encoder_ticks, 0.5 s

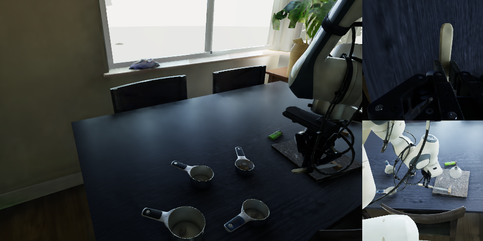R joints 14 35 -20 -131 49 155 49, 480 -70 59, -1 13 -99, 99 -14 -3, 13. Camera 186 513 483, 79 -42 -45, -47 -88 0
2209,2442,1825,559,2602,3810,2610,13

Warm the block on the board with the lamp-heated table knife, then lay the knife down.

2189,2445,1849,560,2627,3838,2591,0
